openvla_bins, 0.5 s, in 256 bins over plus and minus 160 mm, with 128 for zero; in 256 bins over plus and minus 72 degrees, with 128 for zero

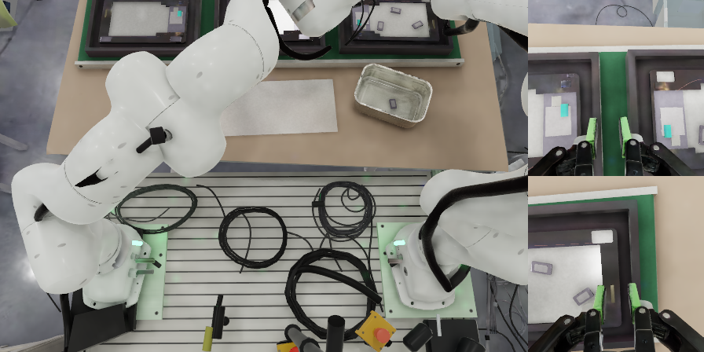R 477 -450 1063, 1 -1 100, 100 3 -1, 24. L 176 -451 1070, 1 -21 98, 100 2 -1, 24. Camera 973, 0 -31 -95

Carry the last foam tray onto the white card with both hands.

152 129 131 128 128 128 75 152 128 132 128 128 128 75
